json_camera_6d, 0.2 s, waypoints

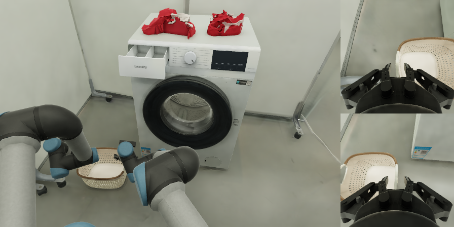R -266 282 1265, -18 39 90, 98 13 13, 50. L -562 268 1274, 4 41 91, 100 4 -6, 40. Camera 1218, 0 -77 -64
{"right": {"position": [-0.266, 0.282, 1.265], "rotation": [0.069, -0.912, 0.404, 0.982, 0.133, 0.134], "gripper": 0.050}, "left": {"position": [-0.562, 0.268, 1.274], "rotation": [0.063, -0.909, 0.412, 0.997, 0.042, -0.059], "gripper": 0.040}}

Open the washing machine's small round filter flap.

{"right": {"position": [-0.264, 0.263, 1.243], "rotation": [0.069, -0.912, 0.404, 0.981, 0.136, 0.140], "gripper": 0.085}, "left": {"position": [-0.564, 0.249, 1.253], "rotation": [0.065, -0.911, 0.408, 0.997, 0.046, -0.057], "gripper": 0.040}}
